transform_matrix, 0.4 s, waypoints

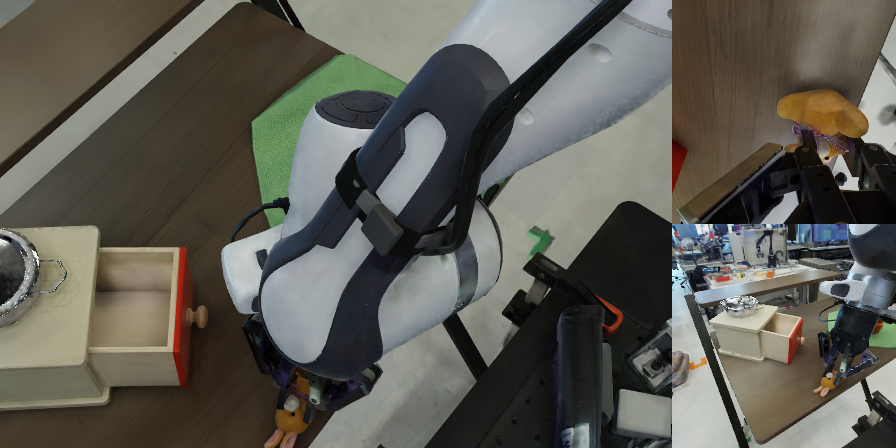R 454 144 27, -8 33 -94, -97 -23 0, 25. Camera 236 332 816, 35 -39 -85, -74 -67 0
matrix: 0.218 -0.973 -0.081 0.454 -0.915 -0.232 0.329 0.144 -0.338 0.003 -0.941 0.027; gripper: 0.025

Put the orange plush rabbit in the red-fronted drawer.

matrix: 0.213 -0.973 -0.086 0.453 -0.915 -0.230 0.333 0.145 -0.344 0.008 -0.939 0.108; gripper: 0.000
